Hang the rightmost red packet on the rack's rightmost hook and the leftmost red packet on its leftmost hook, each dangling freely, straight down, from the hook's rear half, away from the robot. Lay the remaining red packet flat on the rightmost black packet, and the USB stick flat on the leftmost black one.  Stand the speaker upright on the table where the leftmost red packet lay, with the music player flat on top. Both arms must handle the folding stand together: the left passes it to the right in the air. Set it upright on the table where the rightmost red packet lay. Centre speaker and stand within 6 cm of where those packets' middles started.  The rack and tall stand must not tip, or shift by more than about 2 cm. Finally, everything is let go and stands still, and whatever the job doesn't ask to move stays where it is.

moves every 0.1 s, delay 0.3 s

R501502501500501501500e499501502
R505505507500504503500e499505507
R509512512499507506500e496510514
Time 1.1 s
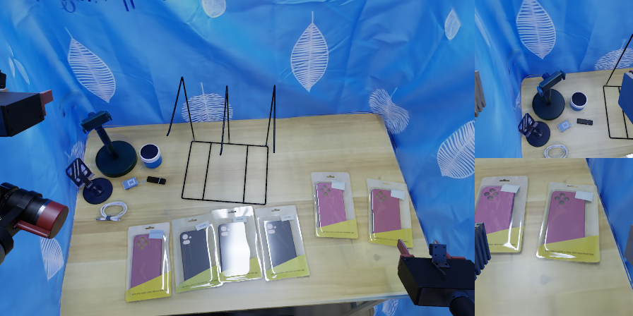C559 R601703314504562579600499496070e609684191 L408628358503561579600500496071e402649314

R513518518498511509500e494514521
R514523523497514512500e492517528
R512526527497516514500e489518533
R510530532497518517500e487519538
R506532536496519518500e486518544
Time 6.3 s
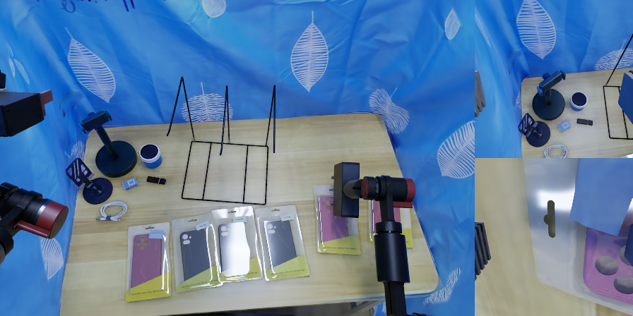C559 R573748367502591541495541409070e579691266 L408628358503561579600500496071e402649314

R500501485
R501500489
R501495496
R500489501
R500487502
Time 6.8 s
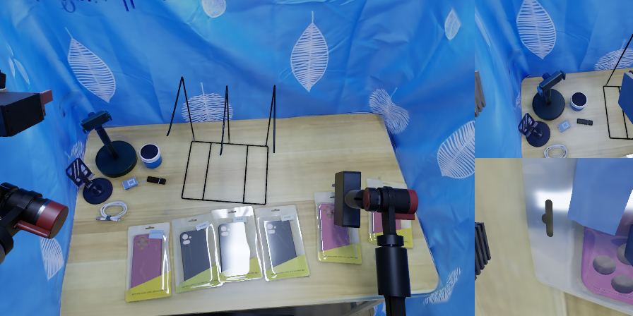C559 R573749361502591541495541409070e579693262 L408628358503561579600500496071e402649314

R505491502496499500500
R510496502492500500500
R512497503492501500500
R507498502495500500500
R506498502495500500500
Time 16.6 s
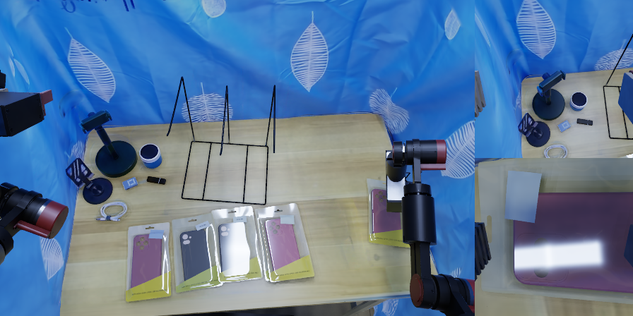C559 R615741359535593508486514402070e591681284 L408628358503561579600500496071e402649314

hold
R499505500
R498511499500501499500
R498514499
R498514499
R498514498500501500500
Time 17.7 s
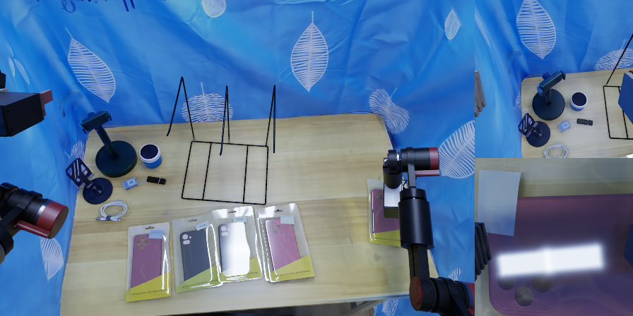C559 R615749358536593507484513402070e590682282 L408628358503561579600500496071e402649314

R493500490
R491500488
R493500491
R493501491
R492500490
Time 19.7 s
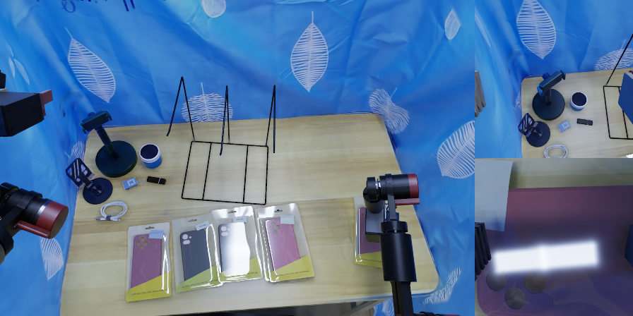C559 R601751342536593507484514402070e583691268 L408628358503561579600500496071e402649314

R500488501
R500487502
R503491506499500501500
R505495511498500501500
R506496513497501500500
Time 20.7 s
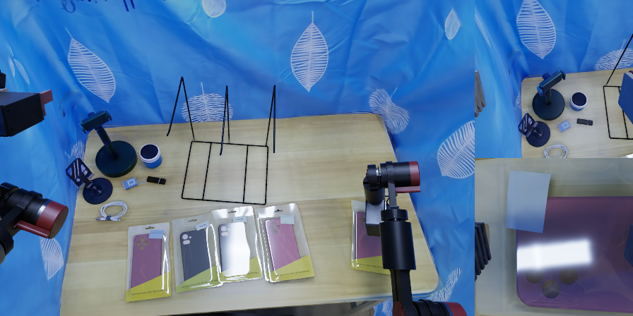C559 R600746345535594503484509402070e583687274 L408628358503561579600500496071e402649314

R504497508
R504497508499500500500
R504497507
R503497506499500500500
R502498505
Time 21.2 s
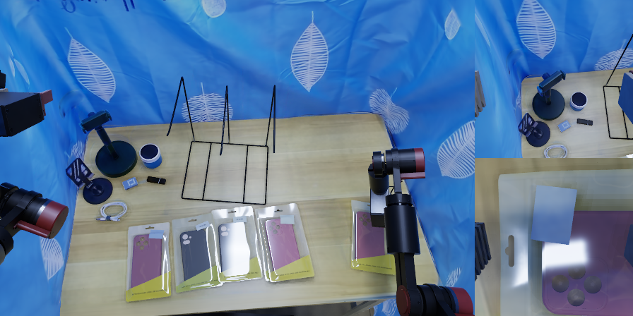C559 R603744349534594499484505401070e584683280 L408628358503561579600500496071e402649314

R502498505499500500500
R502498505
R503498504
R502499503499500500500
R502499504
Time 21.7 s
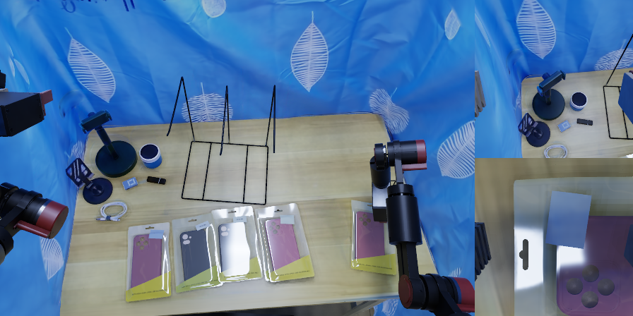C559 R604743352534594497484503401070e585680284 L408628358503561579600500496071e402649314

R502498504
R502499503
R501499503499500500500
R501499503
R502498503
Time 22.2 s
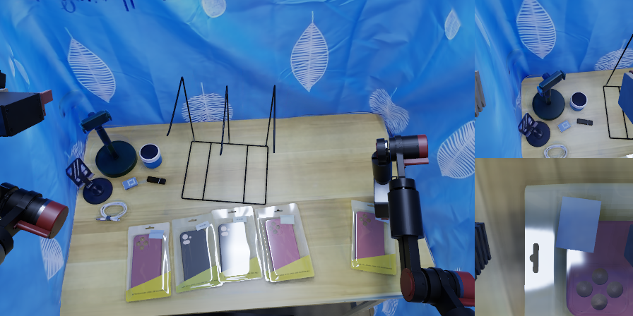C559 R605743354534594497484502401070e586678287 L408628358503561579600500496071e402649314

R502499503
R502499503499500501500
R502499503
R502499503
R500499502
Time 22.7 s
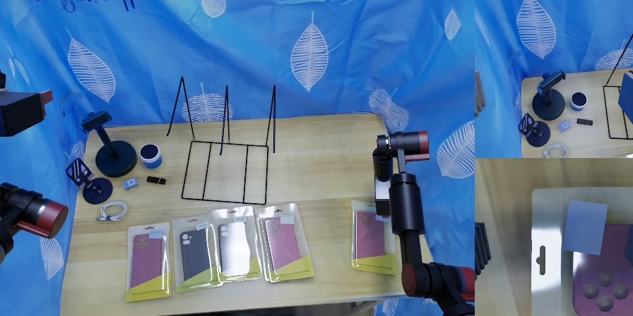C559 R606742355534594495484501401070e586677288 L408628358503561579600500496071e402649314

hold
hold
hold
hold
R503506500500501500470
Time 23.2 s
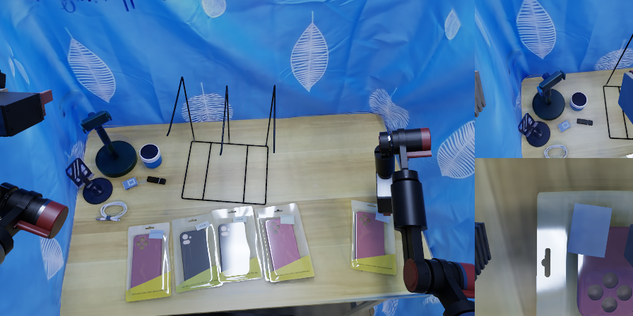C559 R607742356534594495484500401070e587675290 L408628358503561579600500496071e402649314

R506511500500501500470
R507512499500501500479
R506512499500501500491
R507512500
R507512500
R504508500500501500500
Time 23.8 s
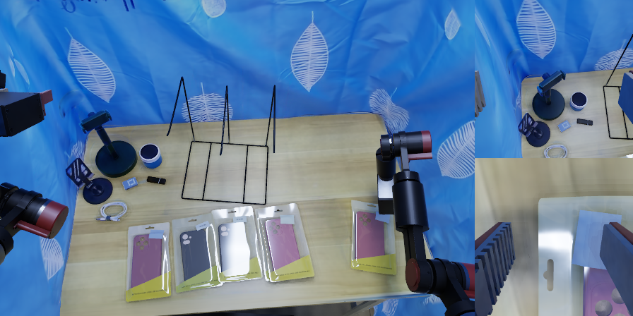C559 R609745356534594495483501401044e588675290 L408628358503561579600500496071e402649314

R503509500
R504512499
R504513499
R504512500
R502506500500500500460
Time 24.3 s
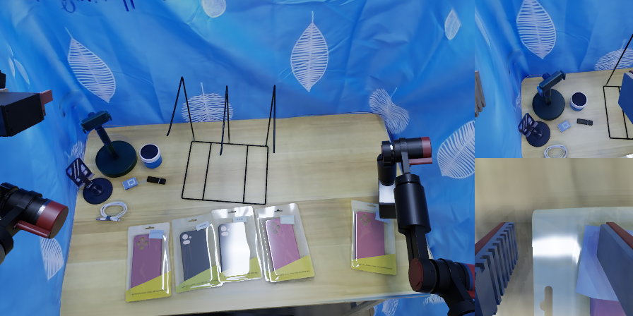C559 R612752356533594494482500402041e589675290 L408628358503561579600500496071e402649314

R501500501500500500460
R502500500500501500469
R500500500500501500475
R500500500500500500476
R500500500501500500476
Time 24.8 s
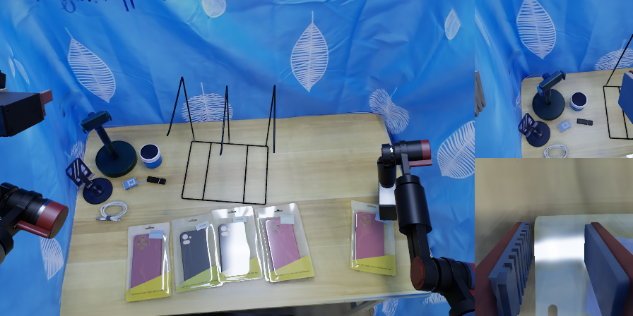C559 R613754356533594494482500402026e590675290 L408628358503561579600500496071e402649314

hold
R500495499
R500488500
R499487499499499500490
R499486499
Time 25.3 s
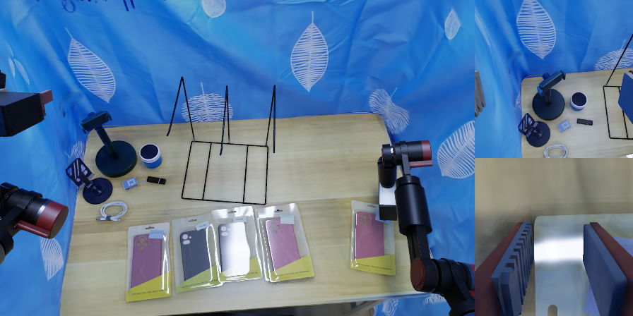C559 R613754355533594494481500402025e590675290 L408628358503561579600500496071e402649314

R499485499
R499486499
R499489499
R500488500
R501487500
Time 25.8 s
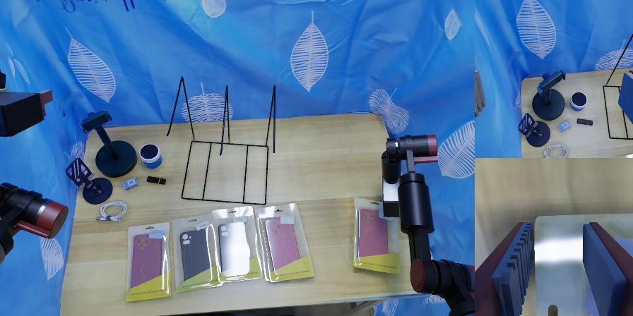C559 R613747355533594494482500402025e590675289 L408628358503561579600500496071e402649314

R501486500
R501486501
R501486501
R501485501
R501486501
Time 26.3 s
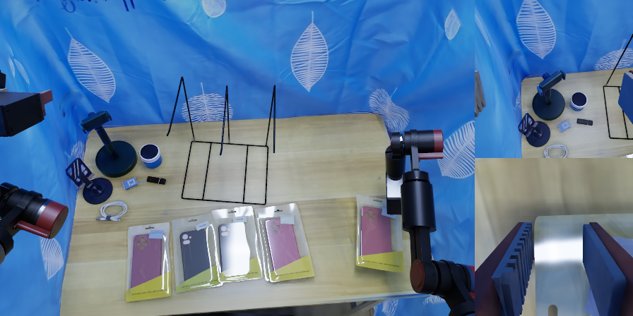C559 R613740355533594493482499402025e590675290 L408628358503561579600500496071e402649314

R501490501
R501490500
R500487500
R500485500
R500485500
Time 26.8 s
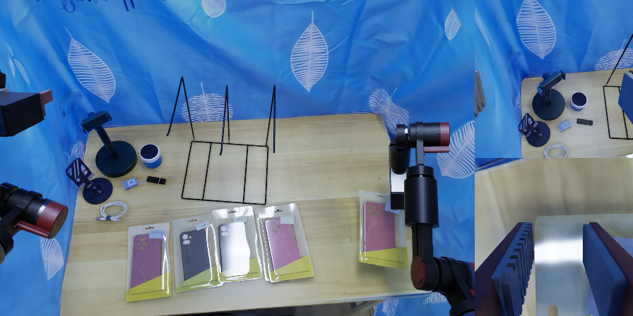C559 R613734355533594493482499402025e590674291 L408628358503561579600500496071e402649314

R500486500
R500486500
R500487500
R500493500
R500498500
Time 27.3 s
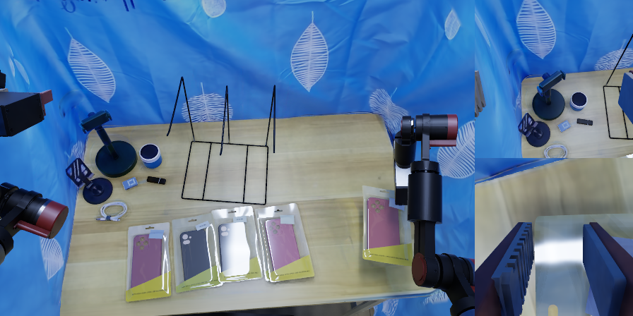C559 R613727355533594493482499402025e591673292 L408628358503561579600500496071e402649314

hold
hold
hold
hold
R499501503502500499490e499503498
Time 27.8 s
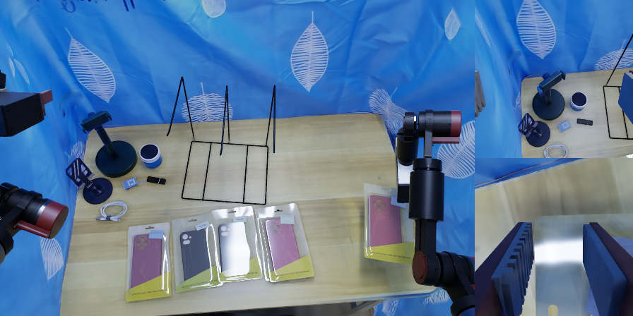C559 R613724355533594493482499402025e591673292 L408628358503561579600500496071e402649314

R496503512508498499490e499508492
R491505522514494499490e499515485
R483504530520491499490e499521478
R471498535526489501490e499525472
R455491535529486503490e499528465
R438482529531484506490e499527461
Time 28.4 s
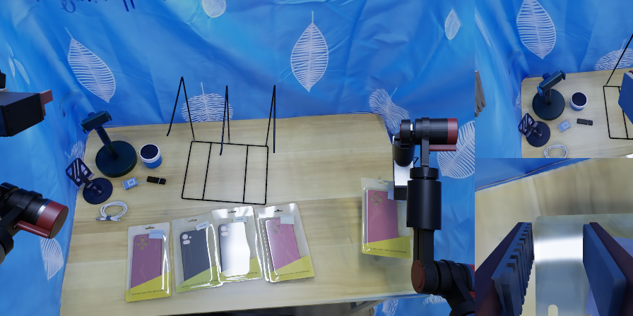C559 R611725362535593510488516402025e590677287 L408628358503561579600500496071e402649314

R422472519531482509490e499526457
R411462504530481513490e499523455
R405452488528481516490e499520455
R406447473525481518490e500516456
R417447465521483518490e500512461
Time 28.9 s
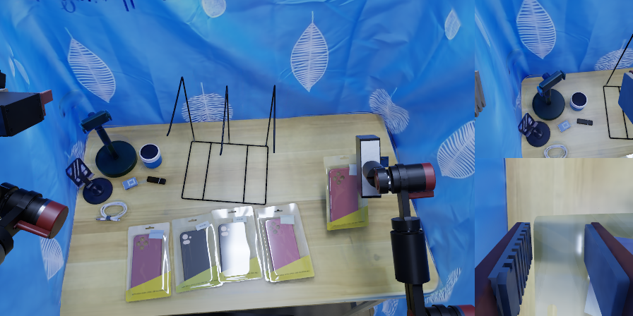C559 R580714379516573567508567426026e589690268 L408628358503561579600500496071e402649314

R432452462516486517490e500509467
R450460466512489514490e500506474
R472476478507494508490e500503485
R491492491502498503490e500501494
R499499498
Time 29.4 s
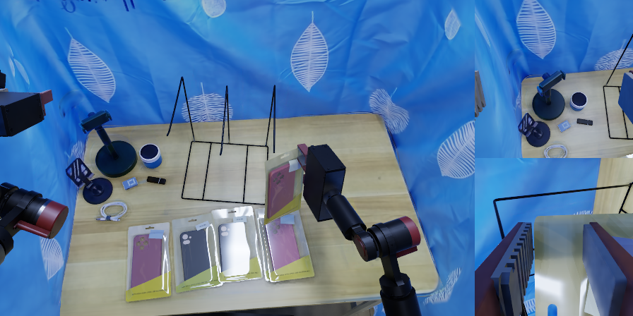C559 R536687365474537589501592462025e588698249 L408628358503561579600500496071e402649314

hold
hold
hold
hold
R498500503
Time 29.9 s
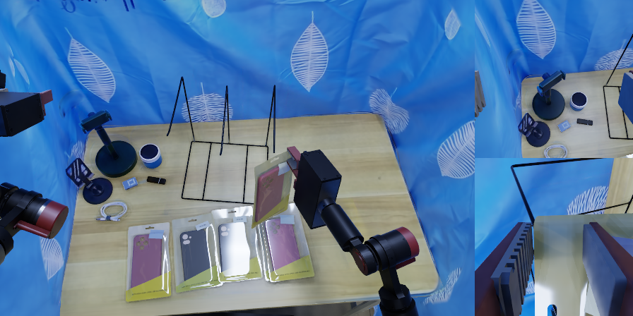C559 R531683361469532589498594466025e588698246 L408628358503561579600500496071e402649314

R498500506
R498499507500501500490
R498499506
R499500505
R501501504
R501501504
R500501503
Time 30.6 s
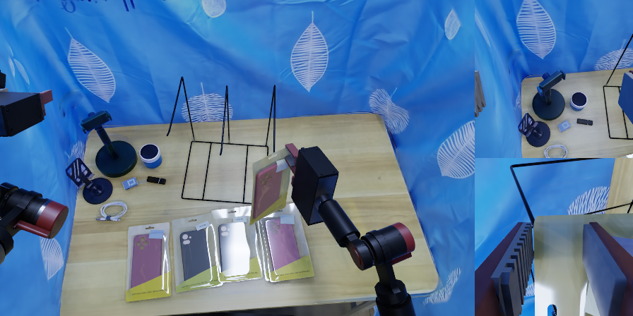C559 R530683364470533590498594465025e587698247 L408628358503561579600500496071e402649314

R500501503
R500501503
R501501503
R500501503
R500501503
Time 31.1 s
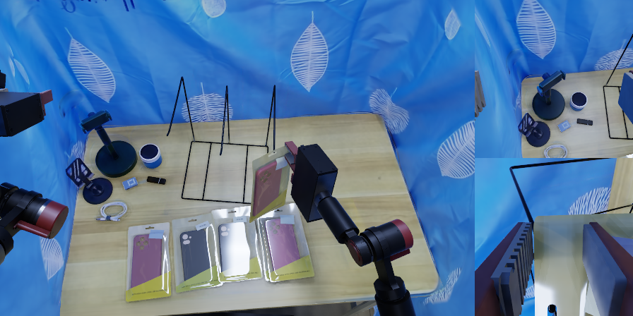C559 R530684365470532590498594465025e587698249 L408628358503561579600500496071e402649314

R500502503
R500501503
R500501504
R500501504
R501501503
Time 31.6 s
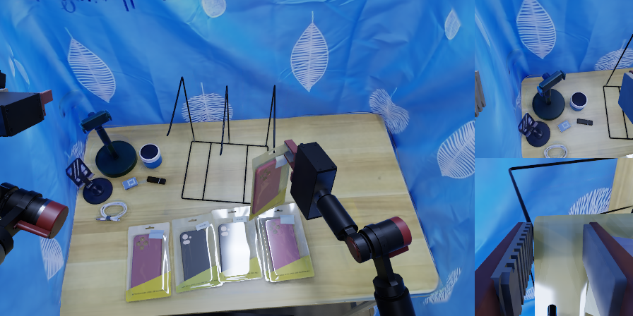C559 R530684367469532590497594465025e587697249 L408628358503561579600500496071e402649314

hold
hold
hold
hold
R501503505
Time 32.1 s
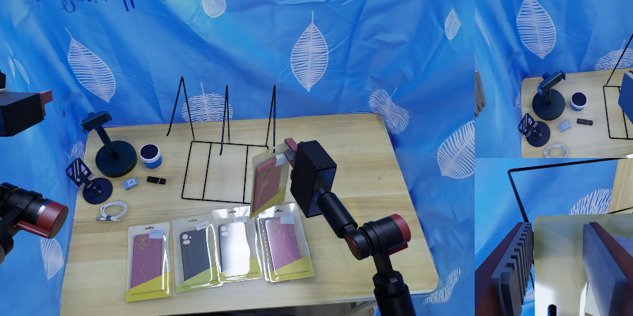C559 R530685368469532590497594465025e587697250 L408628358503561579600500496071e402649314

R501507510
R502508511
R501505507
R501501509502502499490
R501499513504503499490
R501500514504503499490
R501499513504503499490
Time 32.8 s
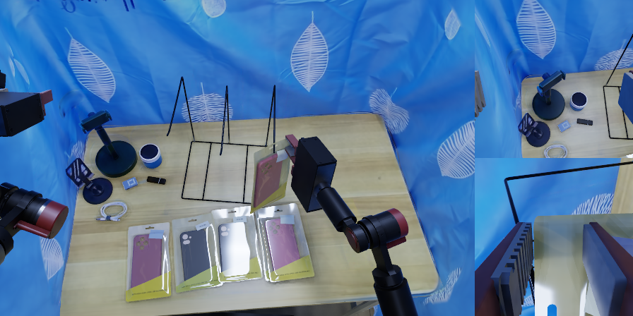C559 R532687373471531590497594466025e588697252 L408628358503561579600500496071e402649314

R501499513504503499490
R502499514504503499490
R502499513504502499490
R501500513504502499490
R501500514504503499490
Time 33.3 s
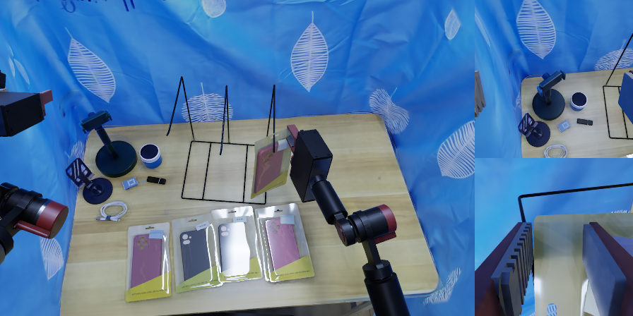C559 R533686380476525594497596474025e584696254 L408628358503561579600500496071e402649314

R501500514504503499490
R501500514504503499490
R501500514504503499490
R501500514504503499490
R501500512503502499490
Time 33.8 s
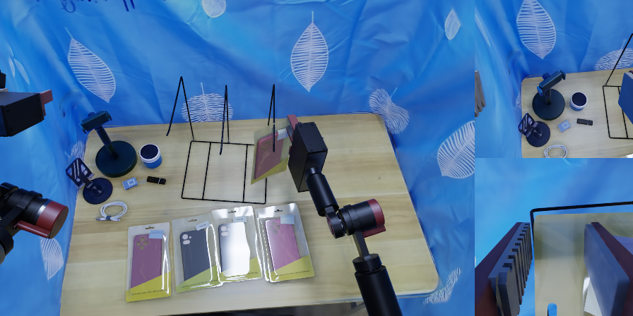C559 R534686388481518597497598482026e580695256 L408628358503561579600500496071e402649314

R501500512503502499490
R501499513504503499490
R500500513504503499490
R500500514504503500490
R500500514504503500490
